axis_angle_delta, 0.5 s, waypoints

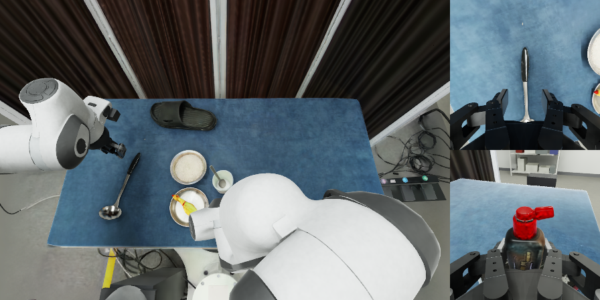R 334 -238 59, 28 -86 -43, -95 -31 0, 42. L 462 311 179, 0 0 -100, -29 -96 0, 45. Camera 194 -50 893, 37 1 -93, 3 -100 0

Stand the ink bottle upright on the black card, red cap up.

right position: -0.2 -0.2 -0.6; rotation: -0.49 -0.06 -0.87 1.0; gripper: 0.2
left position: 0.0 0.0 0.0; rotation: 1.00 -0.05 -0.04 0.1; gripper: 4.5
